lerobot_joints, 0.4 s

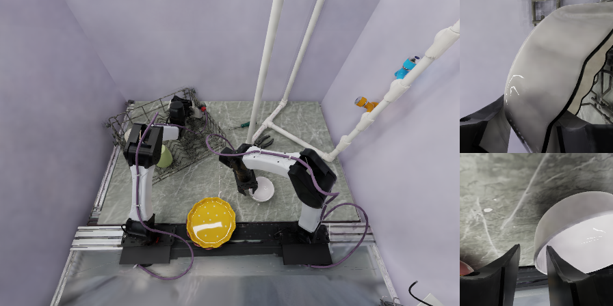R joints 50 107 70 -61 7 41, 173 -95 45, 2 -18 -98, 17 -97 18, 28. L joints -11 136 85 40 -11 89, 642 254 119, 98 2 -17, -17 1 -98, 31. Camera -123 6 855, 52 -2 -86, -1 -100 2
{"right_j1.pos": 50.1, "right_j2.pos": 107.0, "right_j3.pos": 70.4, "right_j4.pos": -60.9, "right_j5.pos": 7.5, "right_j6.pos": 40.7, "right_grip.pos": 32, "left_j1.pos": -10.9, "left_j2.pos": 135.8, "left_j3.pos": 85.0, "left_j4.pos": 40.5, "left_j5.pos": -11.4, "left_j6.pos": 88.8, "left_grip.pos": 34}

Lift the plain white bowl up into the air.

{"right_j1.pos": 49.6, "right_j2.pos": 107.0, "right_j3.pos": 70.4, "right_j4.pos": -60.9, "right_j5.pos": 7.4, "right_j6.pos": 40.5, "right_grip.pos": 32, "left_j1.pos": -10.9, "left_j2.pos": 135.7, "left_j3.pos": 84.5, "left_j4.pos": 41.4, "left_j5.pos": -11.1, "left_j6.pos": 89.0, "left_grip.pos": 0}
